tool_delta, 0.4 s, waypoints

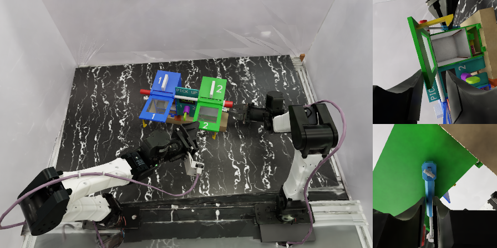R 138 845 568, -90 25 37, -16 59 -79, 11. L 11 754 430, 81 27 52, -26 96 -9, 30. Camera 967, -2 86 51, 100 3 0

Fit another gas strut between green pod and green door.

R500500500499500500522 L499502501499499500499
